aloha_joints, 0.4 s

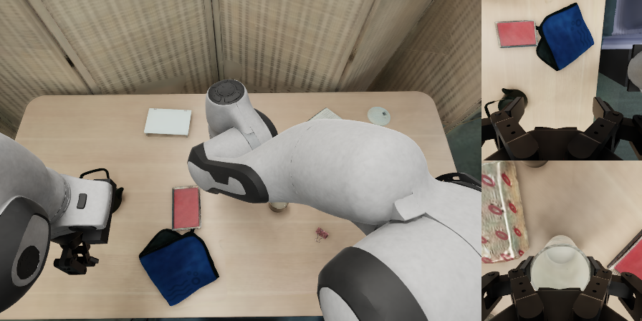R joints 10 27 15 -116 -9 141 124, 550 -4 82, 0 2 -100, -65 76 1, 64. L joints -1 -41 0 -155 0 112 45, 320 244 297, -2 0 -100, -100 2 2, 85. Camera 185 -21 878, 43 -2 -90, -5 -100 0
[-0.015, -0.723, -0.008, -2.699, -0.005, 1.952, 0.785, 1.00, 0.172, 0.464, 0.254, -2.024, -0.157, 2.469, 2.169, 0.75]

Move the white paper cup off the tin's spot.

[-0.015, -0.723, -0.008, -2.699, -0.005, 1.952, 0.785, 1.00, 0.184, 0.455, 0.240, -2.036, -0.163, 2.472, 2.180, 0.75]
